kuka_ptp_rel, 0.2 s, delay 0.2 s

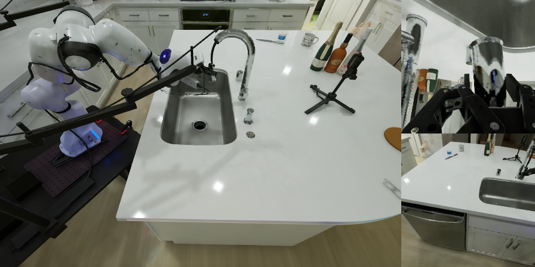R joints -83 34 46 -118 -25 197 -17, 630 -434 152, 81 -25 -53, 24 97 -9, 53. Camera -209 -915 705, 55 37 -75, 56 -83 0

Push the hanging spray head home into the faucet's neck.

PTP_REL {A1 -2.61, A2 -1.95, A3 3.31, A4 -0.47, A5 1.04, A6 -3.59, A7 2.15}
GRIP(0.5)
